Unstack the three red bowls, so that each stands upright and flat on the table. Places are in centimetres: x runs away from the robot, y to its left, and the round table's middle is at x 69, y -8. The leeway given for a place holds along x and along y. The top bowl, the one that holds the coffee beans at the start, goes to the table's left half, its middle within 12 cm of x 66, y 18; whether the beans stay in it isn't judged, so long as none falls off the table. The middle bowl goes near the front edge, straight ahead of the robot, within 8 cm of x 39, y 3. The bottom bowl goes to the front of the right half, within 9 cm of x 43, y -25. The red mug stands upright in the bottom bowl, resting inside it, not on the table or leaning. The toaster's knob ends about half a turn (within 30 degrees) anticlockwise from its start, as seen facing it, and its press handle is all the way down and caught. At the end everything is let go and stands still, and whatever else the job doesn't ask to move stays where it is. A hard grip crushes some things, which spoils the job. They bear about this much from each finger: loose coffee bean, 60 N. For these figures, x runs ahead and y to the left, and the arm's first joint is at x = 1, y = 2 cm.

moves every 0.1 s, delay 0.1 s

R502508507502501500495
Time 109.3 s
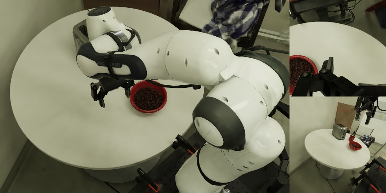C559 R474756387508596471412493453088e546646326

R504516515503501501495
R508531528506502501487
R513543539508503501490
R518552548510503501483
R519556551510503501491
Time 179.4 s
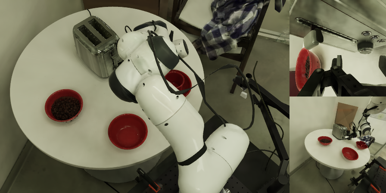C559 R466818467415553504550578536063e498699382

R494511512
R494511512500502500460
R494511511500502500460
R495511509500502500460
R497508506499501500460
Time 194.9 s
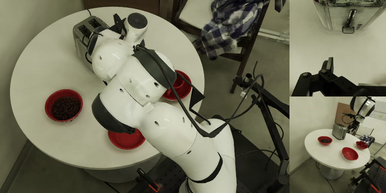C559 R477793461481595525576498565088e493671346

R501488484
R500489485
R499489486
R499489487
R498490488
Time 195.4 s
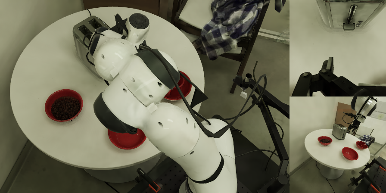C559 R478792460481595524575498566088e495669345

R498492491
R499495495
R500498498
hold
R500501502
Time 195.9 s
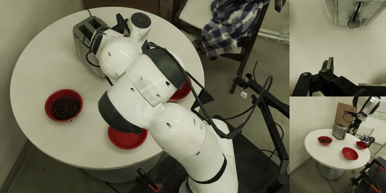C559 R478789456479595523575501567088e498666343

R500502503
R500502503
R500502503
R500502503
R500502503
R500502503
R500502503
R499501503
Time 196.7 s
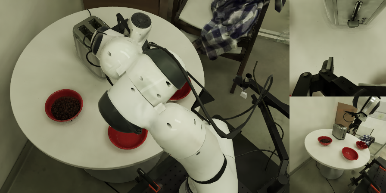C559 R478789456479595523575501566088e498666343

R499500503
R498500503
R498500502
hold
hold
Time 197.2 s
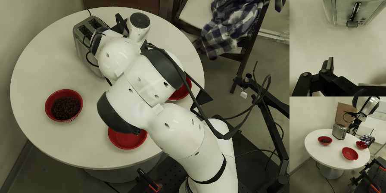C559 R478790457480595523575500566088e497667343

hold
hold
hold
hold
hold
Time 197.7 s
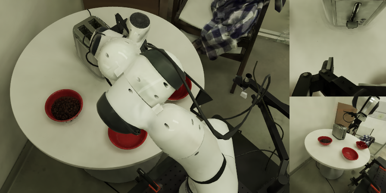C559 R478790457480595523575500566088e497667343

hold
hold
hold
hold
hold
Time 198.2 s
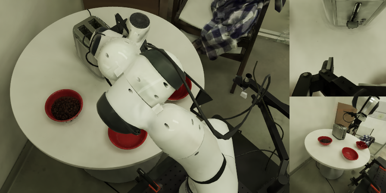C559 R478790457480595523575500566088e497667343

hold
hold
hold
hold
hold
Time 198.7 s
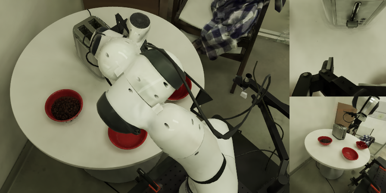C559 R478790457480595523575500566088e497667344

done
